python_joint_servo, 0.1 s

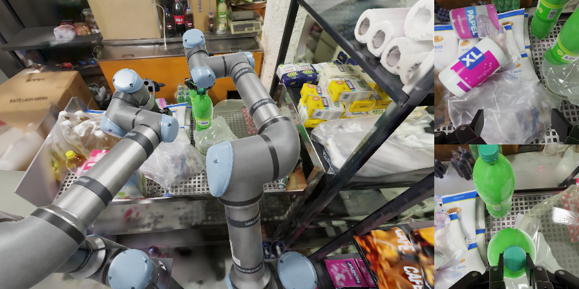R joints 106 -60 57 -106 -95 15, 725 71 342, 34 0 -94, 0 -100 0, 30. L joints 72 -100 108 -123 -82 -17, 544 250 323, 42 0 -91, 0 -100 0, 87. Camera -120 -25 940, 65 2 -76, 1 -100 -2
right.servo_j([1.856, -1.049, 0.987, -1.842, -1.665, 0.260])
right.gripper.move(0.030)
left.servo_j([1.254, -1.737, 1.890, -2.140, -1.435, -0.297])
left.gripper.move(0.087)

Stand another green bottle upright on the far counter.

right.servo_j([1.857, -1.050, 0.997, -1.853, -1.666, 0.261])
right.gripper.move(0.000)
left.gripper.move(0.088)
